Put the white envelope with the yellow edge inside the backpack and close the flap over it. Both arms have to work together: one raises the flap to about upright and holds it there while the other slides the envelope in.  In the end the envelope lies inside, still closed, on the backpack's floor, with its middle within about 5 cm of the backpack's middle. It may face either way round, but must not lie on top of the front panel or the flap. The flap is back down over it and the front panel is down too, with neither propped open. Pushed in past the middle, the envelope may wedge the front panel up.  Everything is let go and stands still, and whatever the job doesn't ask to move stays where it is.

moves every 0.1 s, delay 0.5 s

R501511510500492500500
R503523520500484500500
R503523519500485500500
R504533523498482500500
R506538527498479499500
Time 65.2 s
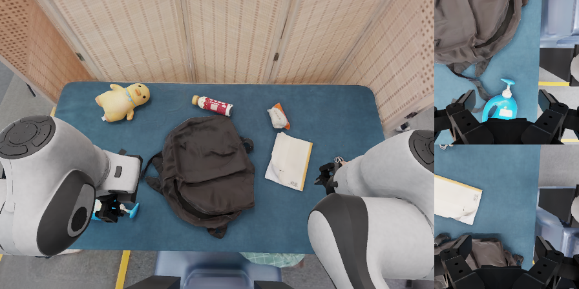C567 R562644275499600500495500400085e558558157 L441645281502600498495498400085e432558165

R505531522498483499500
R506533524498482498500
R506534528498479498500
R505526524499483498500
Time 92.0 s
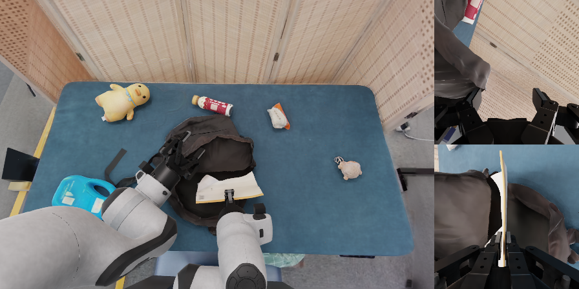C567 R505681284496580560508560421005e529557180 L483659325560501580453419536070e438553219

R507523542508504496495e450533520
R508523544507503496495
R506523541506502497495
R505525538505502496495
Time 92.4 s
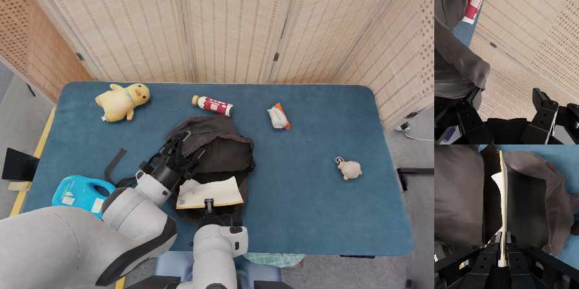C567 R491684282493576565503565424005e521561184 L483659325560501580453419536070e438553219

R505527531503502496495e465533519
R504528526501501496495
R504529520499501497495
R505529516498501497495
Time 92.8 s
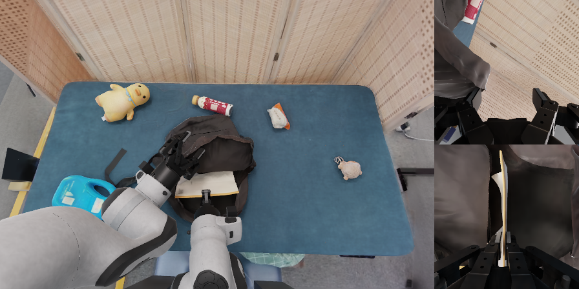C567 R490691294494572570502570428005e509568193 L483659325560501580453419536070e438553219

R505527514497501497495e484519515
R505526513496501497495e487517515
R506525512495502497495
R507525512494502496495
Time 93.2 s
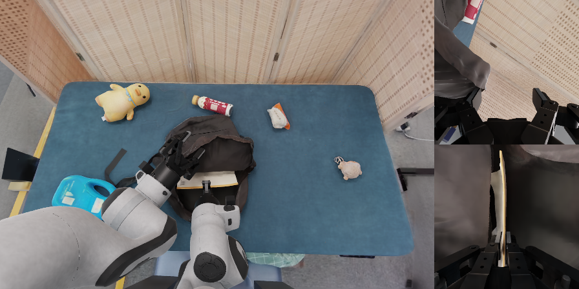C567 R490696300495572569502569428005e504572200 L483659325560501580453419536070e438553219

R506523511494501496495
R507522511493501497495
R507519509494502497514
R507517507495502497507e498506511
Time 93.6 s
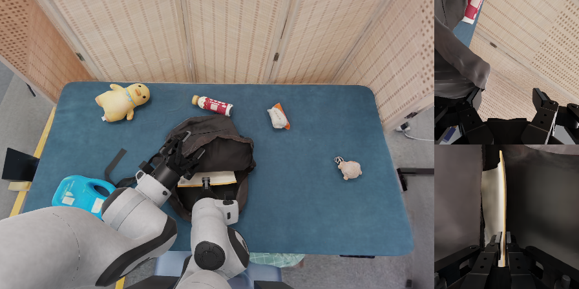C567 R490702303494575566502566425005e502575206 L483659325560501580453419536070e438553219

R506513504496502497520
R505511502498501498510
R505509500498501498511
R506508499
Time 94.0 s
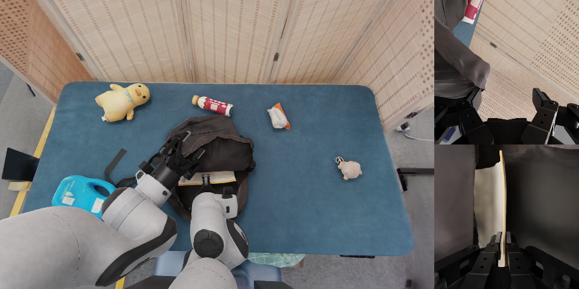C567 R490706305495579561503561421005e503576209 L483659325560501580453419536070e438553219

R508502493497501498500
R508497487495501498500
R508486478494501498500
R509474469493501498500
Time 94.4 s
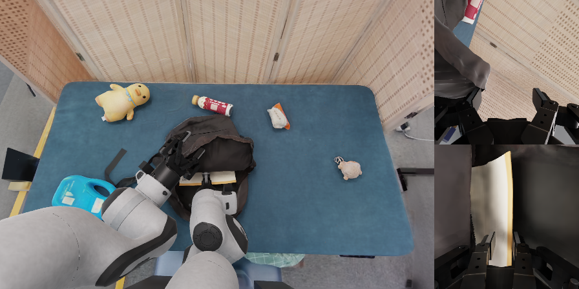C567 R490708306496580559503559420025e503576211 L483659325560501580453419536070e438553219

R510474470494500498500
R516469470492500498515
R522466473490500498515
R526464476490500498513
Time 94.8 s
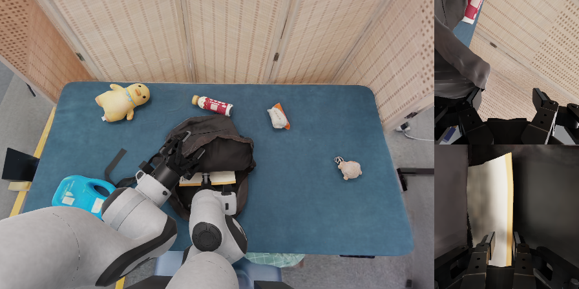C567 R489707304496582558503558418025e505574209 L483659325560501580453419536070e438553219

R528464476489500499540
R529466474488499499540
R530470475488499499540
R535473479489499500536e542485464
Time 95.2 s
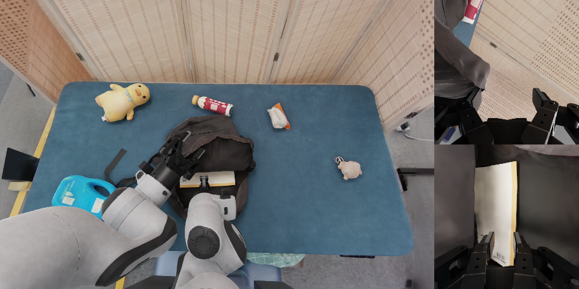C567 R490698298497584554503554416038e512566199 L483659325560501580453419536070e438553219

R539473483490499500525e537490464
R540476487491499500513
R543477491492500499500
R545475494494500499500
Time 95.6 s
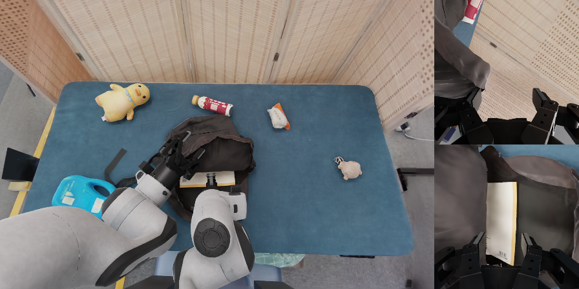C567 R497686294499589545503545411060e524559189 L483659325560501580453419536070e438553219

R544474495495500498500
R544473495496499499500
R544473494496499499500
R542475493496499500500
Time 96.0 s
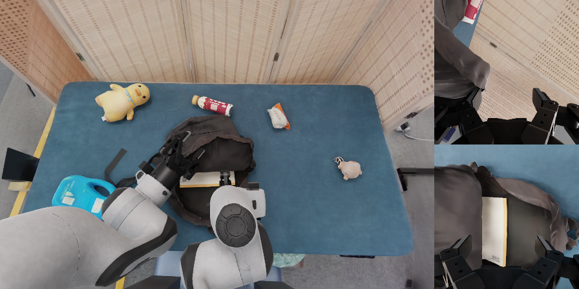C567 R508680290498594534503534406085e535555181 L483659325560501580453419536070e438553219

R542475493495499500500
R541476493495498500500
R540477494495498500500
R530481496497498499500
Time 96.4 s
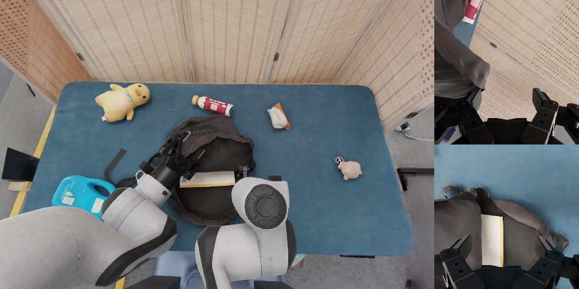C567 R522674290499596527503527404085e537555175 L483659325560501580453419536070e438553219

R526482497498498499500
R521483498498498499500
R519483498498498499500
R518484498498498500500
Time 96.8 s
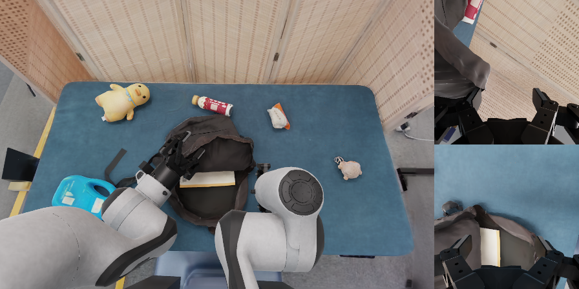C567 R534669288499598520502520402085e538556170 L483659325560501580453419536070e438553219

R515485499498497500500
R513486499499497500500
R511487499
R511487498499498500500
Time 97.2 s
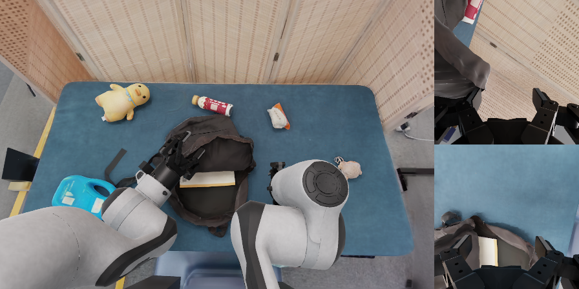C567 R541666288500599517502517401085e538557169 L483659325560501580453419536070e438553219

R511487498
R510487498
R507488498
R504489498
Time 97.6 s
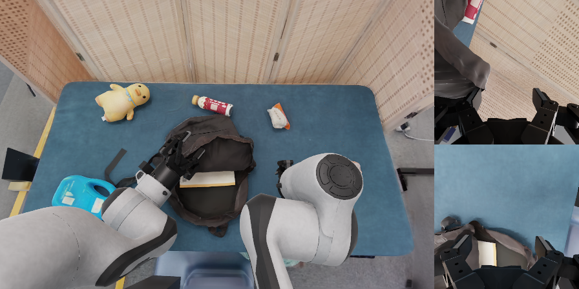C567 R545665288500599515502515401085e538557169 L483659325560501580453419536070e438553219

R503490497
R502490498
R502490498
R502491498
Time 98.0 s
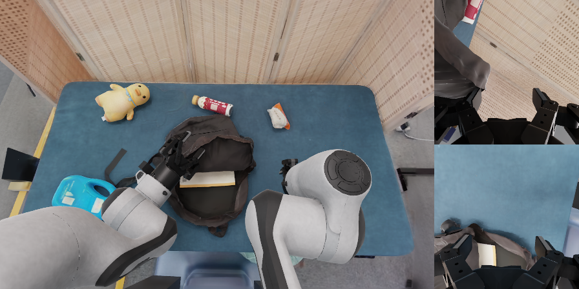C567 R547664288499599514502514401085e538557170 L483659325560501580453419536070e438553219

R502494498
R501497499
hold
R499503500
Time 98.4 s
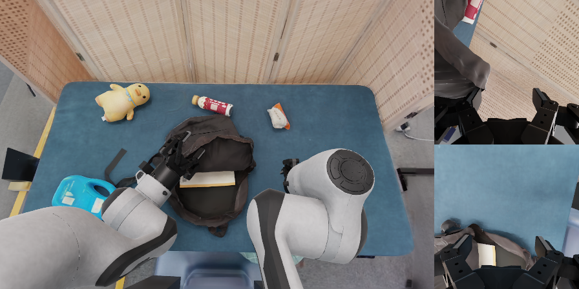C567 R548663287499599514503514401085e538557169 L483659325560501580453419536070e438553219

R499503500
R499504500
R499504500
R499503500
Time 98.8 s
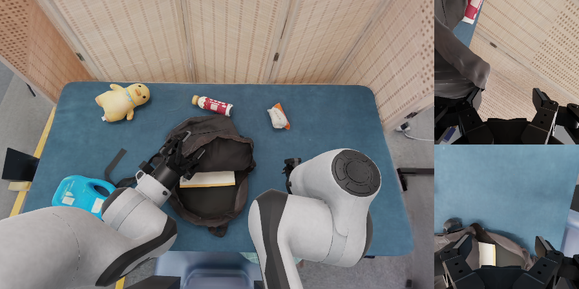C567 R548660287500599515504515401085e537558167 L483659325560501580453419536070e438553219

R499503500
R499502501
R499502501
R498501502
R498501502
R498501502 L501506495498502499500
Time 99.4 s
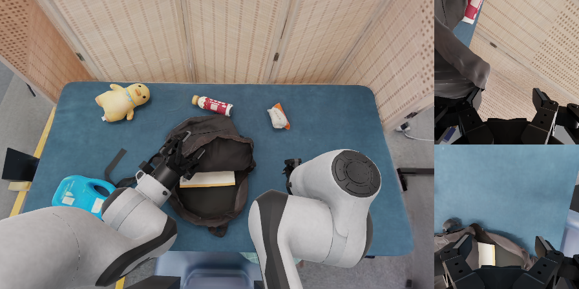C567 R548661287500599514504514401085e537558167 L483659325560501580453419536070e438553219

R498501502 L501513490496503499500
R498501502 L503520479492505499500
R498501502 L505524471490507500500
R498500502 L508529464489509502500
R499500501 L509530461489509503500
L508520470492508503500
L509521470493508504500
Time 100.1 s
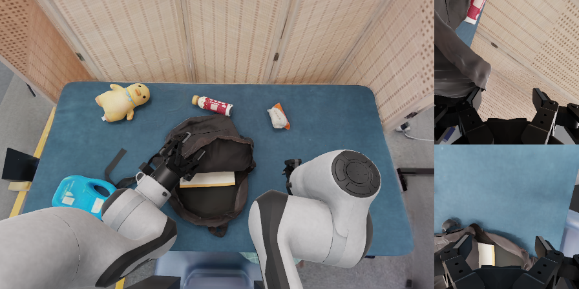C567 R548661287500599514504514401085e537558167 L483661323560503580452421538070e438553219

L510523468493509506500
L509518474495508505500
L509518472495509506500
L509518469495510508500
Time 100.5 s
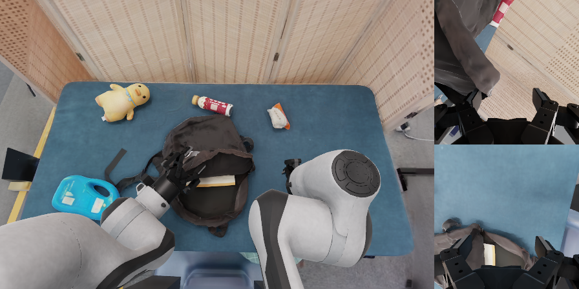C567 R548661287499599514504514401085e537558167 L484669315564511576456424548070e438553219

L510522466494512511500
L510524465494512513500
L510525467495513514500
L510526470496513514500
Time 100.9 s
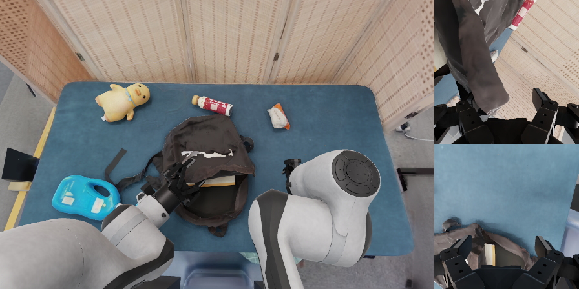C567 R548661287499599514504514401085e537558167 L485676307566519572461426555070e438553218

L509527474495513514500
L508529478495512514500
L508529481494512514500
L509530485494512514500
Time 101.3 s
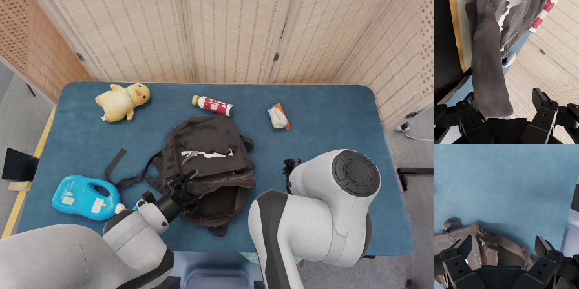C567 R548661287499599514504515401085e537558167 L486684297569533565474428564070e439552217

L508528489493512514500
L508527493492511513500
L505522495492509512500
L504518496492507510500
